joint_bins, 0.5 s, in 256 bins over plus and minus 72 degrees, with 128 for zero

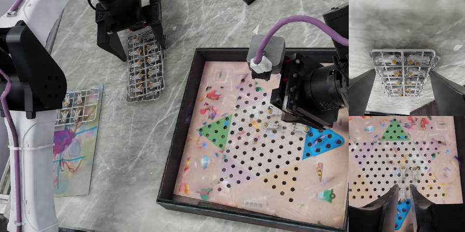R joints 25 99 52 -3 -48 -44, 302 -41 77, 7 86 -51, 100 -6 4, 19. L joints -2 150 139 -80 -1 -19, 464 285 21, -2 2 -100, 29 -96 -3, 87. Camera 2 -200 718, 36 44 -82, 21 -90 -39

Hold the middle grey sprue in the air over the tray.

128 128 128 128 128 128 54 128 129 130 127 128 128 104
